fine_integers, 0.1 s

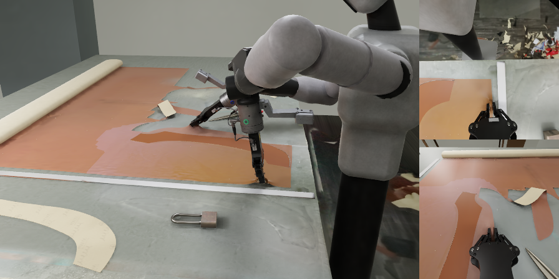R 581 -154 25, 78 11 -62, 14 -99 1, 10. L 259 178 23, -18 -3 -98, -19 98 0, 10. Camera 81 1099 522, 31 -87 -39, -94 -33 -1
58054,-15397,2540,-27716,-2019,-13377,1036,25857,17786,2339,2760,-29431,236,981

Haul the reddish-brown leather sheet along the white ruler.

57133,-14852,1881,-27720,-2171,-13053,0,24526,18554,1928,2642,-29188,-87,0
